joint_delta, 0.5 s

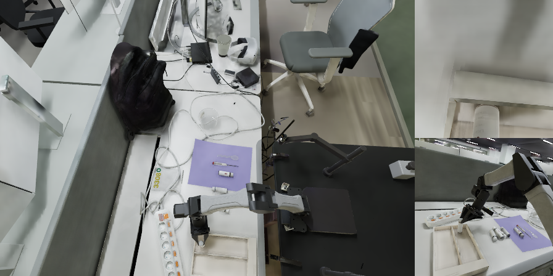R joints 7 140 113 -65 -28 87, 440 173 75, -8 46 -88, -99 -17 1, 20. Camera 415 208 1155, 2 -45 -89, -100 -6 0

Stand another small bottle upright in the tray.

R501501491508507501532
